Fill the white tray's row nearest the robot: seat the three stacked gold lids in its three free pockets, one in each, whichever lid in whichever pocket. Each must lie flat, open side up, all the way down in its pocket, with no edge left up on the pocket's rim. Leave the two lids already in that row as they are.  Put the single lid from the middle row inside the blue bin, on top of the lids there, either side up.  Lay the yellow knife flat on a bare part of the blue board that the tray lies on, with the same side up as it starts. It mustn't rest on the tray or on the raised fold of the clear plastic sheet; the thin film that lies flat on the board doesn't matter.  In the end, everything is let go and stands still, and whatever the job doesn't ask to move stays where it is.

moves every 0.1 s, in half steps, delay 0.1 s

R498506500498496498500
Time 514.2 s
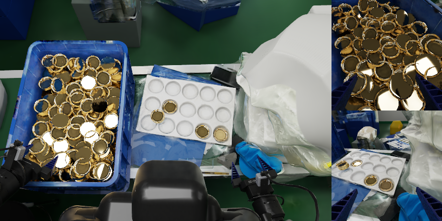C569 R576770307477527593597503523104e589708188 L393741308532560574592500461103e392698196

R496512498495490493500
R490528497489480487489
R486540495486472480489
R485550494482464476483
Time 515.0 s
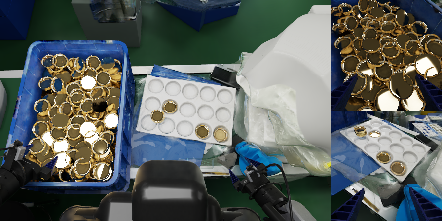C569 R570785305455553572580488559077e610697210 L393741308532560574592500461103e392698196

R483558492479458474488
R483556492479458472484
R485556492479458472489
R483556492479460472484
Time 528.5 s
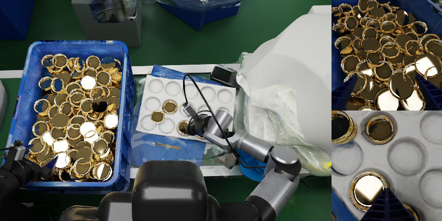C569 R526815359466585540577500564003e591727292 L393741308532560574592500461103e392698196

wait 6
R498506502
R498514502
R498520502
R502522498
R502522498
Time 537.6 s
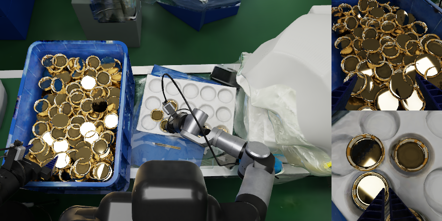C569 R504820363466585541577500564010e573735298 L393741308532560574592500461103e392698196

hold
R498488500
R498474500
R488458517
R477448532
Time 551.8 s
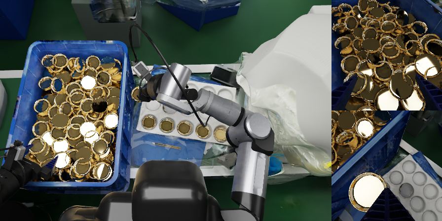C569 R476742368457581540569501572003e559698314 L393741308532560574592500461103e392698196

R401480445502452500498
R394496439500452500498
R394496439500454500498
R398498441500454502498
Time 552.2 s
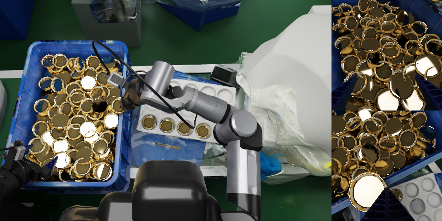C569 R455739356446581523539500592003e547694314 L393741308532560574592500461103e392698196

R401502443500454502498
R426522458500468502498e439492488
R447540470500480502498e459498490
R477564490500490498498
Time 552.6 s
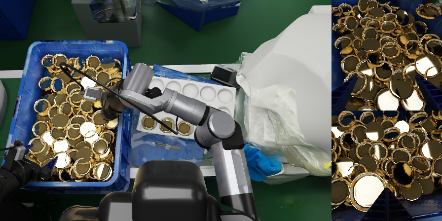C569 R438742346441580507511500599003e534694312 L393741308532560574592500461103e392698196

R487572493
R498560500
R500544498
R498520498
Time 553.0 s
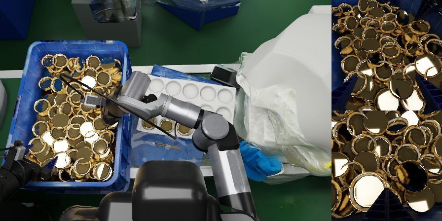C569 R435754345441581505509500600003e532698312 L393741308532560574592500461103e392698196

R498508496
R498500496
R498500496
hold
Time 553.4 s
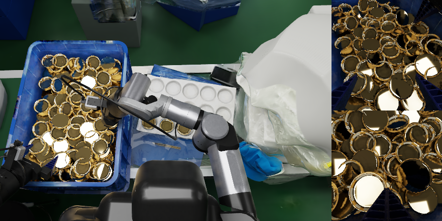C569 R435755345441581505509500600003e532700312 L393741308532560574592500461103e392698196

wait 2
R500504500
R500508500
R500508500
R500508498
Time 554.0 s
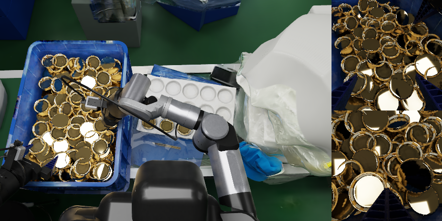C569 R435756345441581505509500600003e532700312 L393741308532560574592500461103e392698196

R498508498
R498508498
R498508498e500490500
R498510498e502490500
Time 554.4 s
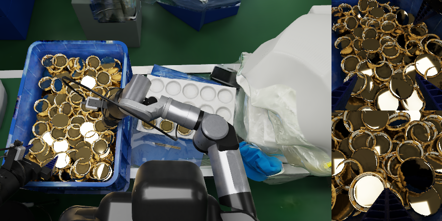C569 R435758344441581504509501600003e532701312 L393741308532560574592500461103e392698196

R502506504
R500504502
R500506500
R500506500
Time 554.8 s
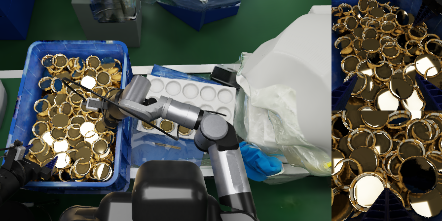C569 R435759345441581505509500600003e532700312 L393741308532560574592500461103e392698196

R500508498
R498510498
R498508498
R500500500
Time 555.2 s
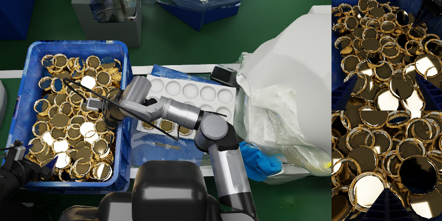C569 R435760345441580505509500600003e532700312 L393741308532560574592500461103e392698196

hold
R500498500
hold
hold
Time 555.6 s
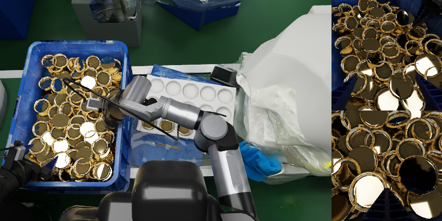C569 R435760345441581505509500600003e532700312 L393741308532560574592500461103e392698196

R500498498500500500516
R500498498500500500516
R500500498500500500512
hold
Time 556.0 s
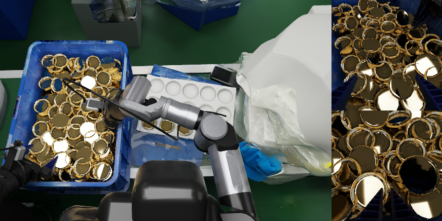C569 R435760345441581505509500600016e532700312 L393741308532560574592500461103e392698196

hold
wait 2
R500488500
R500476500
R510448499500500502509
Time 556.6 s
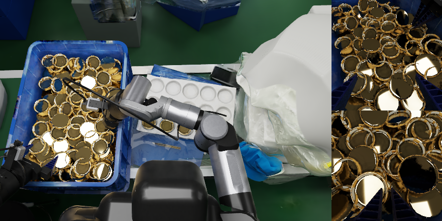C569 R436759345441581505509500600017e533699312 L393741308532560574592500461103e392698196

R522430500500500502509
R532422501502500500516
R536422498502498500512
R526442497502498500510
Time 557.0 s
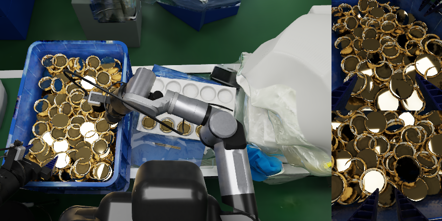C569 R441746345441581505509500600032e537693313 L393741308532560574592500461103e392698196

R516464500500500500505
R504486496
R502492500
hold
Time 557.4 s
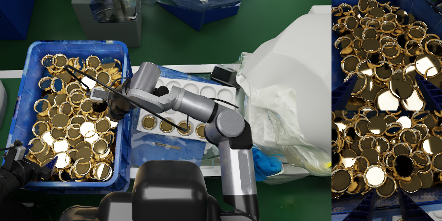C569 R444739345441581505509500600039e540690313 L393741308532560574592500461103e392698196

hold
hold
hold
hold
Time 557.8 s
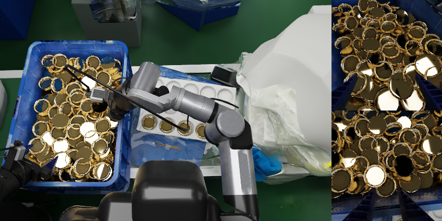C569 R444739345441581505509500600039e540690313 L393741308532560574592500461103e392698196

hold
hold
hold
hold
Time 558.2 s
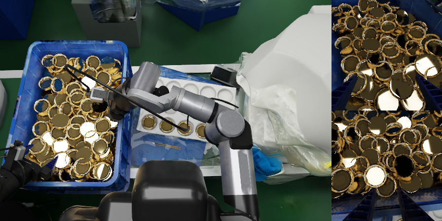C569 R444739345441581505509500600039e540690313 L393741308532560574592500461103e392698196

hold
hold
hold
hold
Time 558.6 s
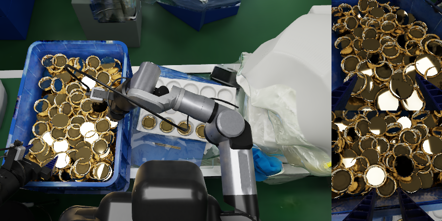C569 R444739345441581505509500600039e540690313 L393741308532560574592500461103e392698196

done
